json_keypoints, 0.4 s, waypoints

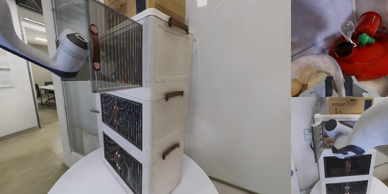R 606 62 621, 59 -57 -57, -79 -54 -28, 17. Camera 82 -322 629, 90 40 -20, 41 -91 1
{"arm": {"points": [535.2, 130.3, 689.2, 620.5, 71.5, 626.1, 591.6, 51.6, 616.0]}}

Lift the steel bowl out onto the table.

{"arm": {"points": [536.9, 107.7, 694.3, 625.8, 69.1, 621.0, 598.3, 42.6, 612.0]}}
